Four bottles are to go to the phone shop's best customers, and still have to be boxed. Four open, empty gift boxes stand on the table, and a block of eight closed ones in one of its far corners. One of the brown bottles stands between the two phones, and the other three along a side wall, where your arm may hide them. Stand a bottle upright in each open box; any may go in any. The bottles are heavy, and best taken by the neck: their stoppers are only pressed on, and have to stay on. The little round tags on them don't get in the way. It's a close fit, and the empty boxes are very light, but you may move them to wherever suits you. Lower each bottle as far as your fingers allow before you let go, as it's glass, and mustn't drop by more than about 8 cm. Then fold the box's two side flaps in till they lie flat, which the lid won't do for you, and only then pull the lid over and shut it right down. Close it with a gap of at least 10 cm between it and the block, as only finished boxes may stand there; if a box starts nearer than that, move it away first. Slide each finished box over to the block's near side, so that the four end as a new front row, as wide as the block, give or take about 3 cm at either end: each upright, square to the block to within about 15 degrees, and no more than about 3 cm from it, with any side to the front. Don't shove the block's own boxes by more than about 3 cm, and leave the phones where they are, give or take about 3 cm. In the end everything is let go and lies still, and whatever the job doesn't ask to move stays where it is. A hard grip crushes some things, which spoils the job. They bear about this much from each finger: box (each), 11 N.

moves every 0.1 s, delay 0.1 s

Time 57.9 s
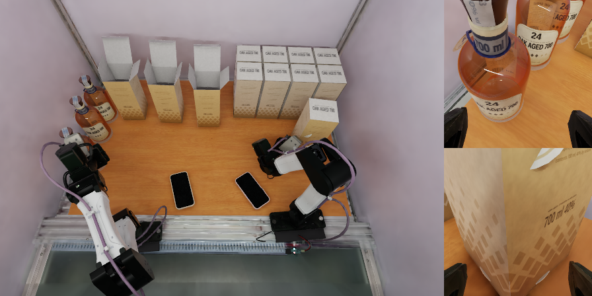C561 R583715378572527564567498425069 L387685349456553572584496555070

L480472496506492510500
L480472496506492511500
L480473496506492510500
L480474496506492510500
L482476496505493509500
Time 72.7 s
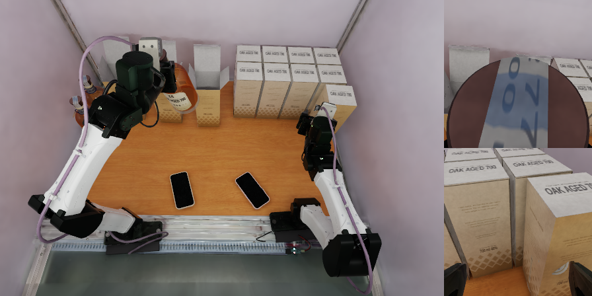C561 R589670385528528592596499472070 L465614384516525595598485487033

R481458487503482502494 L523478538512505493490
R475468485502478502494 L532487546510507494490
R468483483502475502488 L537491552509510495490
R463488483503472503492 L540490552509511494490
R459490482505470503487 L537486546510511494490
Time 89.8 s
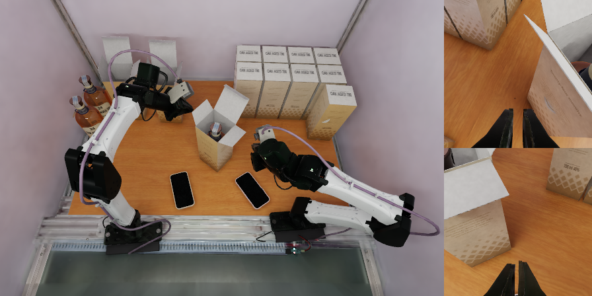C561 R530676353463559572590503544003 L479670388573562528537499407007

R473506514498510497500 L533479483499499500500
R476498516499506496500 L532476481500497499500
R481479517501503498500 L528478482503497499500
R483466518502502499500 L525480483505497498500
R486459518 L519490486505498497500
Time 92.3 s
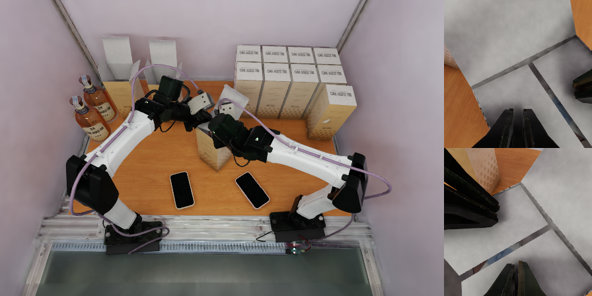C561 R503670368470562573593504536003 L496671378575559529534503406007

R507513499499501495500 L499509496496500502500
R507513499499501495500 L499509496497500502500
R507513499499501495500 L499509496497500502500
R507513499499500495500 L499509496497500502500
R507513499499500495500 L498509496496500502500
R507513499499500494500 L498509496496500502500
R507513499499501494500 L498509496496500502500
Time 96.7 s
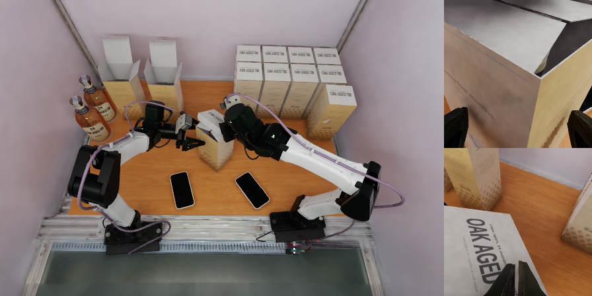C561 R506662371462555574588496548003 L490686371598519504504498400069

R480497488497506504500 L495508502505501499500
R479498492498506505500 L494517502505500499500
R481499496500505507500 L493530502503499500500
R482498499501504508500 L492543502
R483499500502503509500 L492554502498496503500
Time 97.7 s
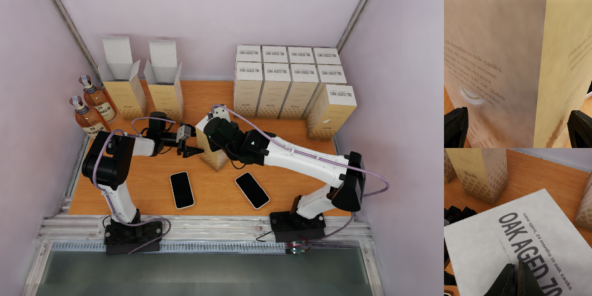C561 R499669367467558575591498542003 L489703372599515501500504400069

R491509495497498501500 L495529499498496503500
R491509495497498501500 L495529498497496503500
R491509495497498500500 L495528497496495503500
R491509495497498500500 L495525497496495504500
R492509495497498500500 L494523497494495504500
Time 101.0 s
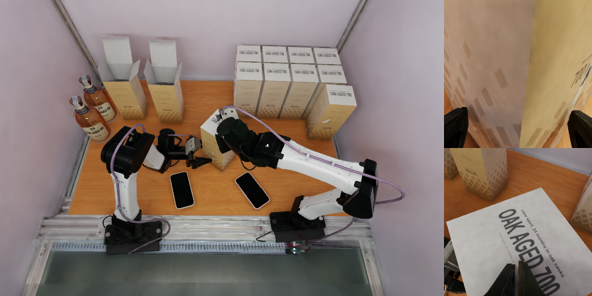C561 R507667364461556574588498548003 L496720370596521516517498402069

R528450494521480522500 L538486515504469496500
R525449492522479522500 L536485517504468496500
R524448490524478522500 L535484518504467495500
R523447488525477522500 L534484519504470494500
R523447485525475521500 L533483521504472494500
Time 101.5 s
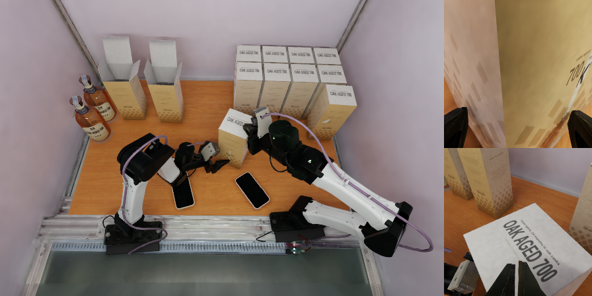C561 R525662364442537573580506560003 L511721370587523544545500411069

R522446482526474520500 L534482525504478494500
R521446478527472519500 L535481526504483494500
R516448475527471517500 L536481526504488494500
R513449472528471514500 L536482524503492494500
R503454471525473510500 L537482522503494495500
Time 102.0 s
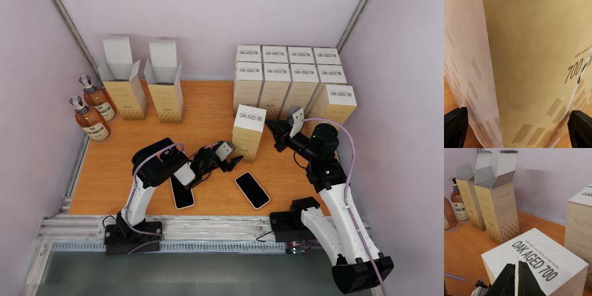C561 R542654365428510569570512571003 L523721375578523559560501420069

R498458470523476507500 L539482519503496495500
R492463473519481504500 L541483517503497495500
R492469478515487501500 L542483515503498495500
R494475485512492500500 L542484513502498495500
R496479489510495500500 L543483512502499495500
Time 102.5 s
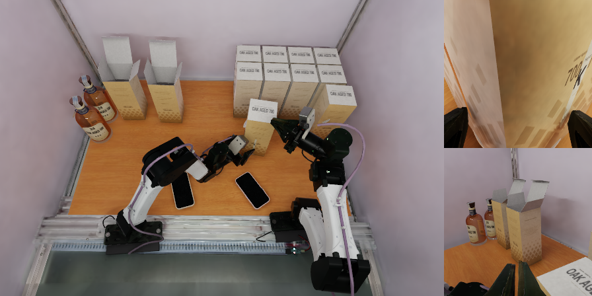C561 R543648359416495554554507584003 L535720383575522562563502423069

R498480492509497500500 L543484511502499495500
R499482494508498500500 L544484511502500495500
R500485495507499500500 L544484510502500495500
R500487496506500500500 L544484509502501495500
R500490498504500500500 L545484508502501495500
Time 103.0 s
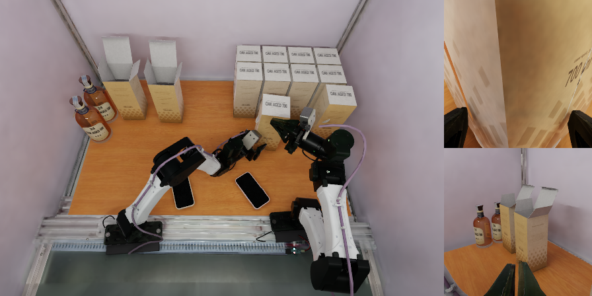C561 R542645357414492550550503587003 L548720389574522563565502424069

R500493498 L545484507502501496500
R500494499 L545485506501501496500
R500496499 L545485506501501496500
R500498500 L544485505501501496500
L544485506501501496500
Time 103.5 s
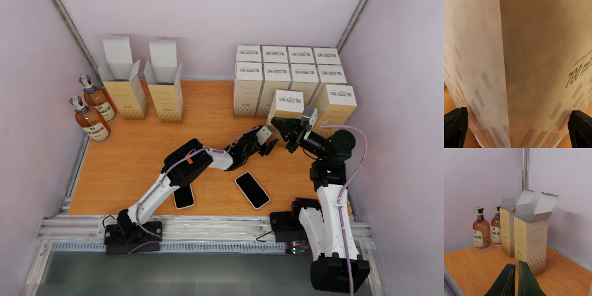C561 R542643357414490550550500587003 L561720395574521563565502424069

L541486505501501496500
L537486503501501496500
L528487500501501496500
L524487499501501496500
L522487499501501496500
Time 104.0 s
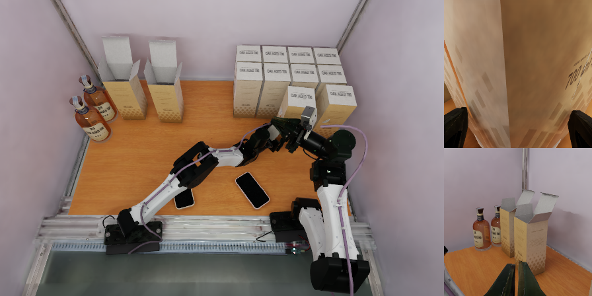C561 R542643357414490550550500587003 L572720400574521564565502424069

L522486499502501496500
L518486497502501496500
L517486497502501496500
L517486497502501496500
L518486498502500496500
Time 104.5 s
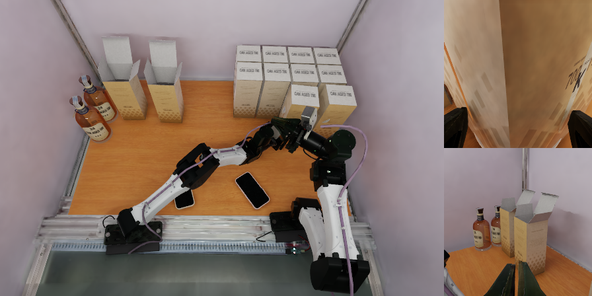C561 R542643357414490550550500587003 L575720402574522564565502424069

L516486497502501496500
L515486496502501496500
L514486496502501496500
L513486495502501495500
L512486494502501495500
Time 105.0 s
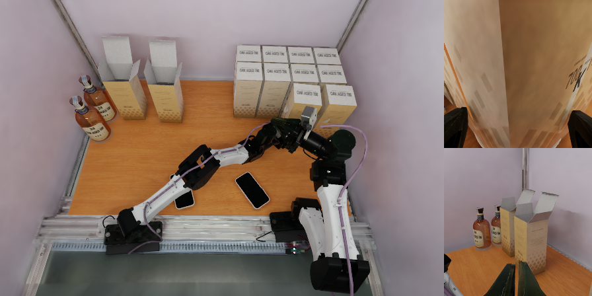C561 R542643357414490550550501587003 L578720403574522564565502424069

L510486493502501495500
L510486493502501495500
L510486493502501495500
L510486493502501495500
L510486494502501495500
L509486494502501496500
L508487494502501496500
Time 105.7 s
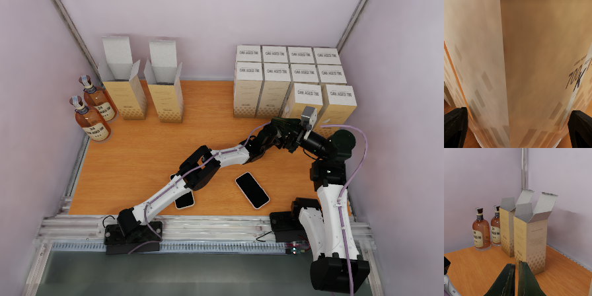C561 R542643357414490550550501587003 L579720403573522564566501425069

L506487495502501497500
L505488496502502497500
L504489497502502497500
L503489498502502497500
L502490499502501498500
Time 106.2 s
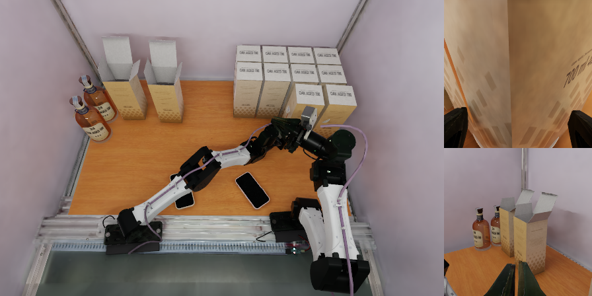C561 R542643357414490550550501587003 L580719402573521565566501425069

L502491499
L501492500
L501492500
L501493501
L500494501
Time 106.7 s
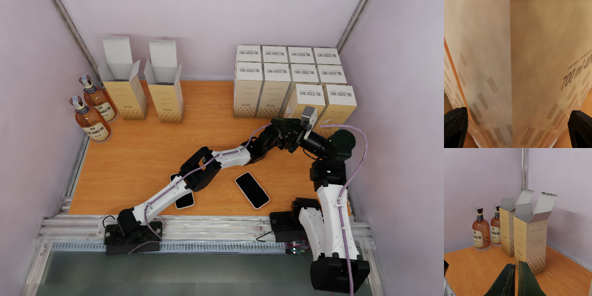C561 R542643357414490550550501587003 L580718402574519564565501424069

L500494501
L500495501
L500495500
L500495500
L500495501
L500495501
L497494498
L495493496500500500500
L486490489499500501500
L479488483498500503500
L469488479497499505500
L463489481496497506500
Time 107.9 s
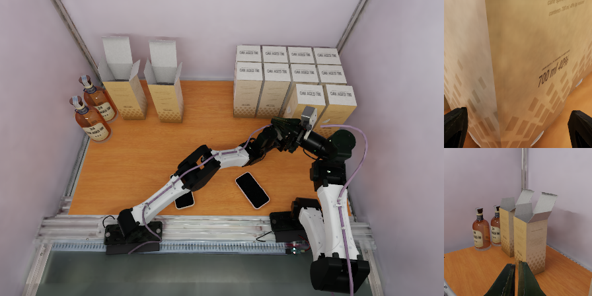C561 R542643357414490550550501587003 L579714397577518561562500422069

L455498487495494507500
L450507491495492508500
L446514497494489508500
L443518502494486508500
L440518508494484507500
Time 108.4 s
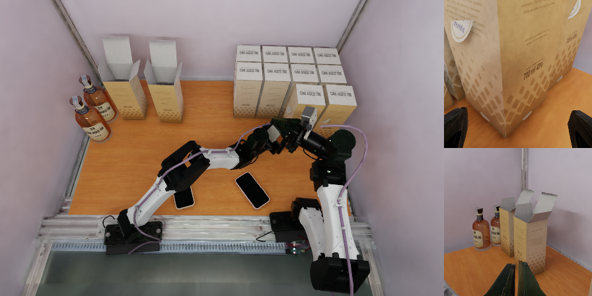C561 R542643357414490550550501587003 L568704387577520560562500421069

L438516511494482506500
L435515513494481505500
L432515516494480505500
L429516518493480505500
L429517517493480505500
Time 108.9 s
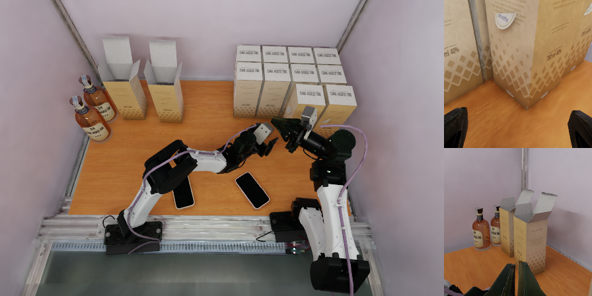C561 R542643357414490550550501587003 L552701384571521567568500427069

L430518515493480505500
L430519514493480506500
L430520512492480506500
L429520512492480506500
L428521511492479506500
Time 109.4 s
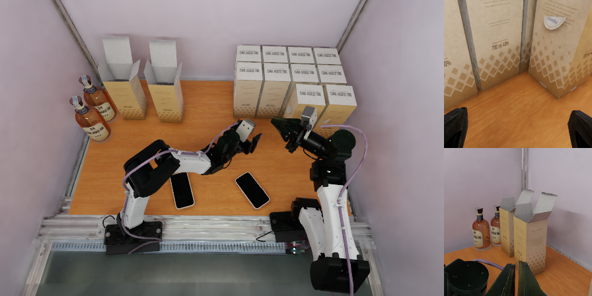C561 R542643357414490550550501587003 L534696385563522575577498436069

L429523510491479507500
L429524509491480507500
L428526509491480507500
L426529508490480508500
L426532507489480509500
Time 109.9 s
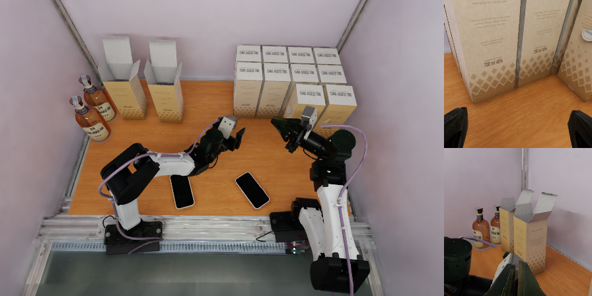C561 R542643357414490550550501587003 L517690386553520582585495447069

L427533505488480510500
L427534503488480510500
L427535502487480510500
L427537501487480510500
L427537501486480510500
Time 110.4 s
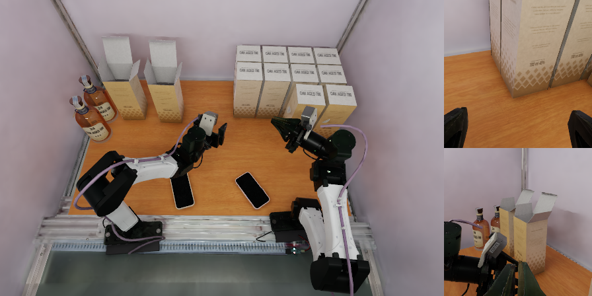C561 R542643357414490550550501587003 L498686387542521588591493458069

L427538500486481510500
L428539499486481510500
L428540498485481510500
L429541497485481509500
L430541496484481509500
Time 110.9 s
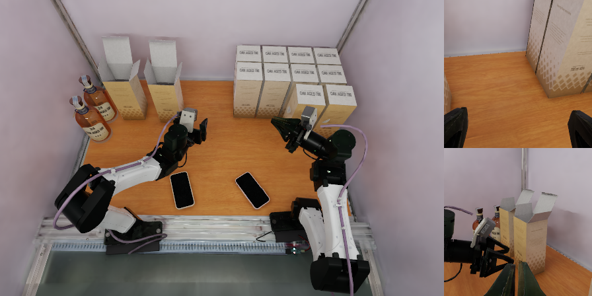C561 R542643357414490550550501587003 L480682387530522593596493471069

L430541495484482509500
L432541494483483509500
L432542493483483508500
L434544492482484508500
L436545491482484508500
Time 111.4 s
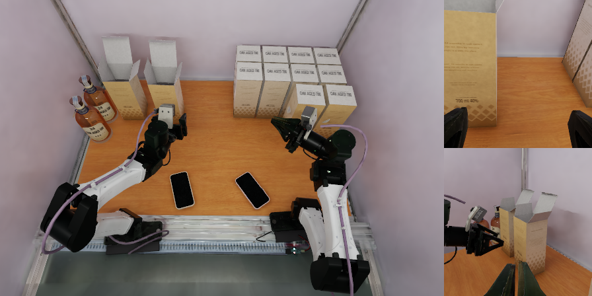C561 R542643357414490550550501587003 L459678388514523596599492487069

L437545491481485507500
L438545490481485507500
L439545490481485507500
L440544490481486506500
L441542490481486506500
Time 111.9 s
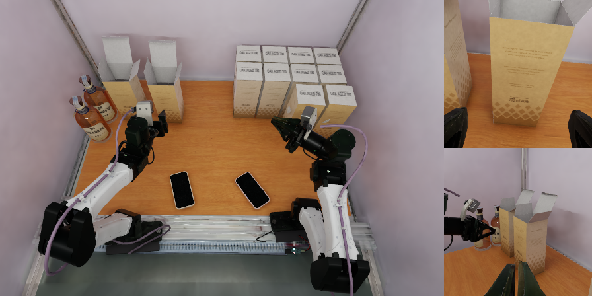C561 R542643357414490550550501587003 L440676388501526597600492502069

L441540490481486505500
L443536490482487505500
L444532490483487504500
L444527491484487503500
L445524492485487502500
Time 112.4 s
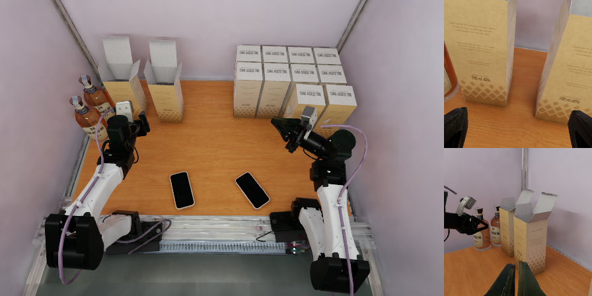C561 R542643357414490550550501587003 L421677386487531594599494515069

L445524492485487502500
L445525491485487501500
L446528491484487500500
L446531492483487499500
L446532492483487499500
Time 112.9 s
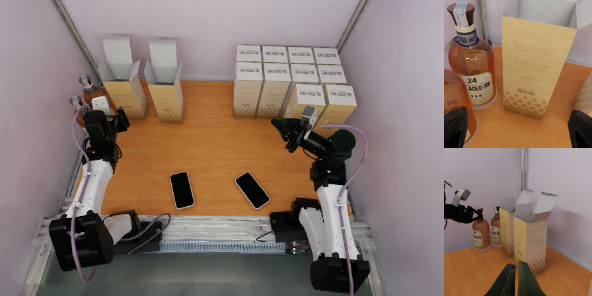C561 R542643357414490550550501587003 L403672385475531592596496528069

L449533492483487498500
L454533491483488498500
L460534491484490497500
L471536491485492497500
L474537491485492496500
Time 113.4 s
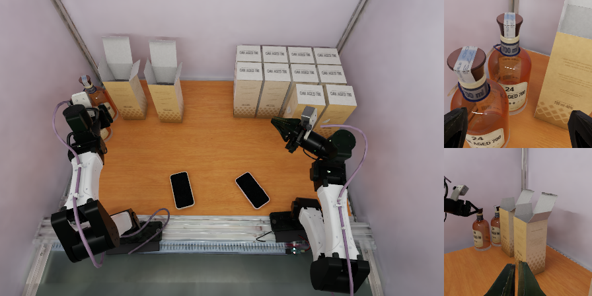C561 R542643357414490550550501587003 L388669385465533588593498538069

L477537491485492496500
L475535491485492496500
L475535491486492496500
L477536490486492496500
L480538491486493496500
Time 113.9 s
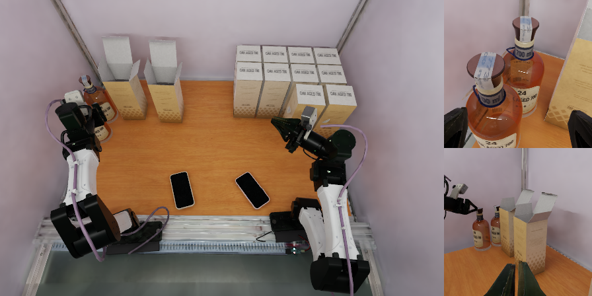C561 R542643357414490550550501587003 L383668385462534586591499540069

L480537491486493496500
L479536491486492495500
L479536490486492495500
L482537490486493495500
L485538490486493495500
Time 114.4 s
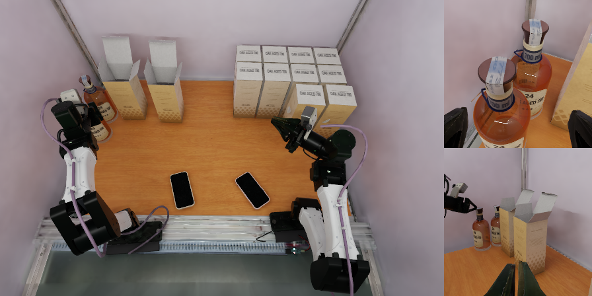C561 R542643357414490550550501587003 L380668385461534585591499542069

L487539490486494495500
L487538490487494495500
L487538490487494495500
L489535490488494496500
L493527491490496497500
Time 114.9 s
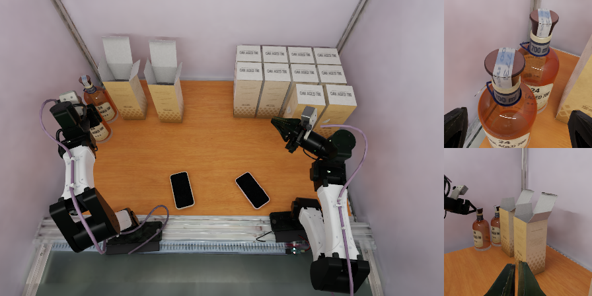C561 R542643357414490550550501587003 L378672384460539583590499544069

L497517493494497498500
L498510495496498499500
L499506497
L500505498
L500503499
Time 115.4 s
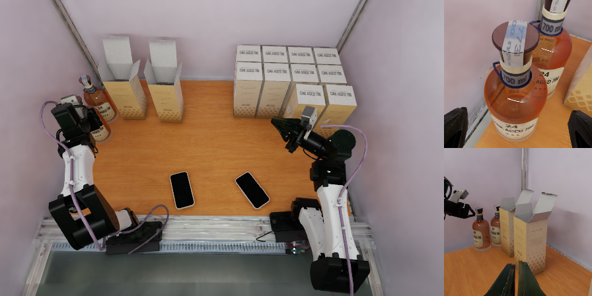C561 R542643357414490550550501587003 L377677382459546579588500547069

L500502500
L500502500
hold
hold
hold
hold
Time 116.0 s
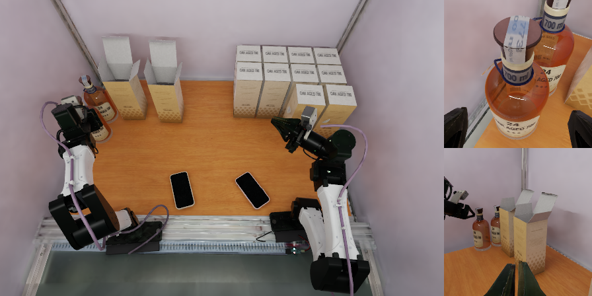C561 R542643357414490550550501587003 L377678382458547578588500547069

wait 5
L499500504
L497502507
L492506515
L489507521
L485507528
L483501531504500502500
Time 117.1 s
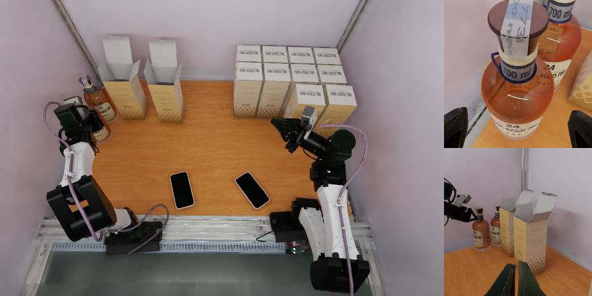C561 R542643357414490550550501587003 L375684385459551576588500547069

L485488527506500503500
L486482526508500504500
L488480524508500504500
L489483524507500504500
L491485519505500503500
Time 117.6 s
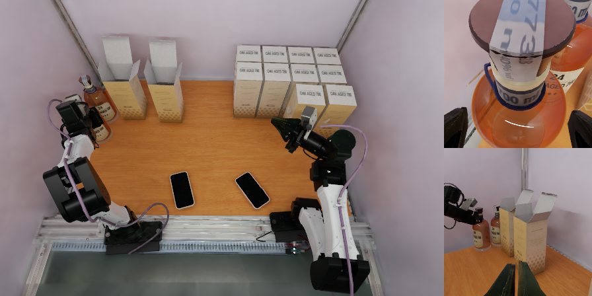C561 R542643357414490550550501587003 L370689392459551576588500547069

L493484516505500503500
L494482515505501503500
L493482516506501503500
L493485516505501502500
L494485514504500502500
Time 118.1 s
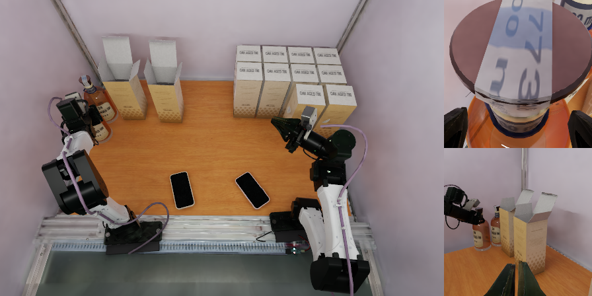C561 R542643357414490550550501587003 L368691396459550576588500547069

L494485514504500502500
L494484514505500502500
L496484512505500502500
L497484510504500502500
L497484508504500502500
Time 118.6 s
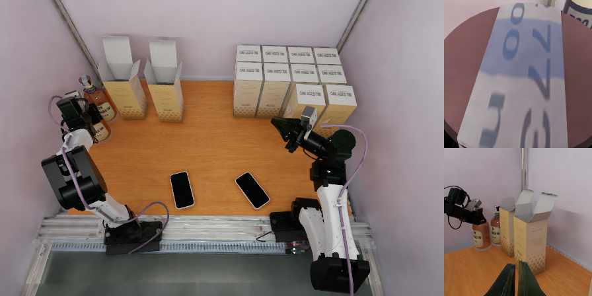C561 R542643357414490550550501587003 L367691398459549576588500547069

L498483508504500502500
L498484508504501502500
L498483508504501502500
L499485507504501502500
L499490504
L500497501
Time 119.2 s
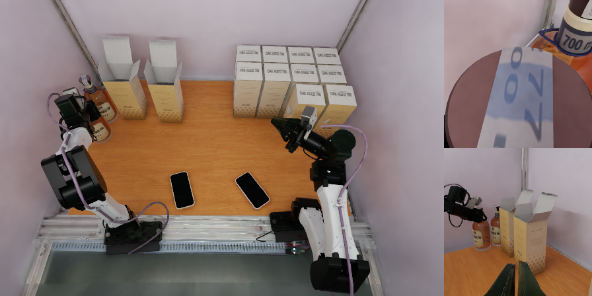C561 R542643357414490550550501587003 L366688400458546578588500547069

hold
hold
hold
hold
L501501500499500499460
L501501500499500499460
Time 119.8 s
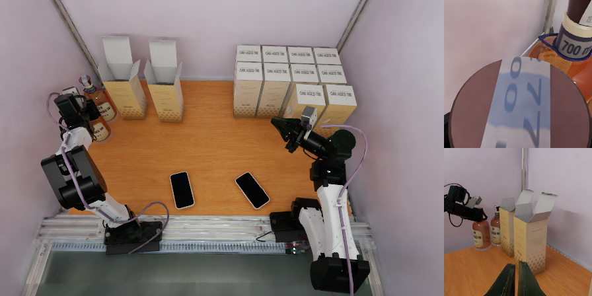C561 R542643357414490550550501587003 L366687400458545578588501547063

L501501500499500499460
L501500500500500499467
L501501500499500499468
L501501500499500499468
hold
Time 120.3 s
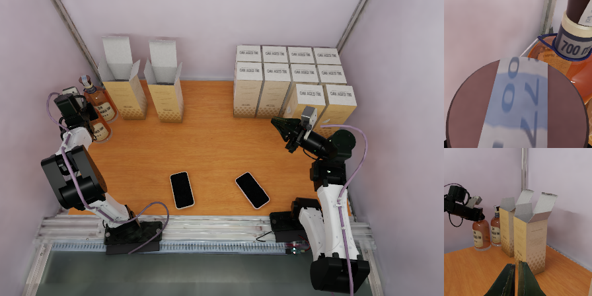C561 R542643357414490550550501587003 L366687400458546578588501547033

hold
L498486502504500502490
L496472504509500504490
L496468495508500504490
L496464487507500504490
L496463474506500503490
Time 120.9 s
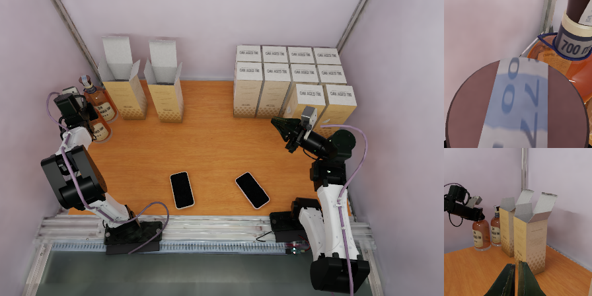C561 R542643357414490550550501587003 L366687400458546578588501547033

L497462462505500503490
L497458455506500504490
L498453454507500505490
L500443460509501507490
L502433467511503508490
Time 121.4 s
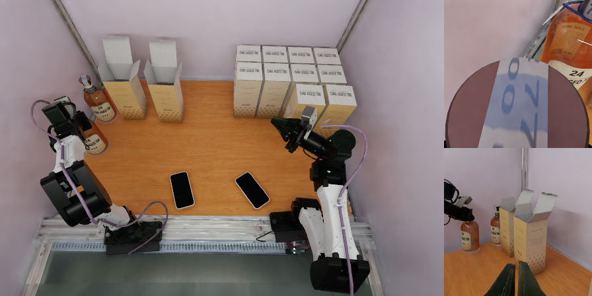C561 R542643357414490550550501587003 L365686384459555573587499550033

L503432478513504510490
L509426486515506511490
L514420491516507512490
L511424498516506512490
L505427504518505513490
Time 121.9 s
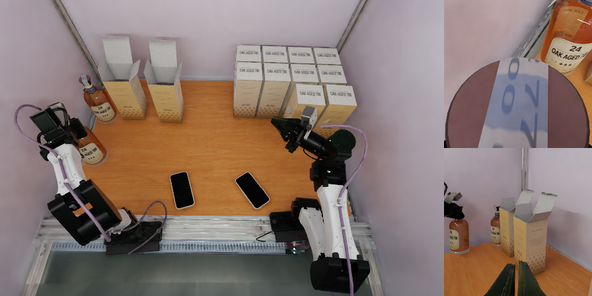C561 R542643357414490550550501587003 L369680373462560571588498548033

L502426506519504514490
L511424506519506514490
L511426506519505514490
L508427508519505514490
L515421509521506515490
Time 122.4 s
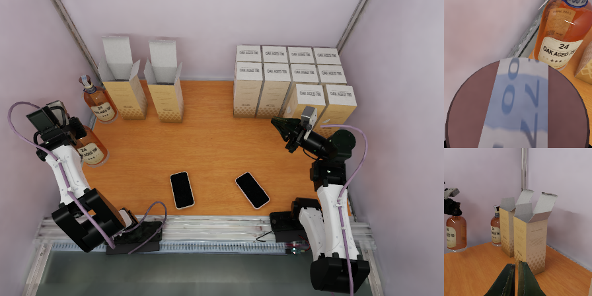C561 R542643357414490550550501587003 L372675370464559572589498546033

L511427510520505515490
L519423509521507515490
L513426507520505515490
L518420507521505515490
L512425507521504515490
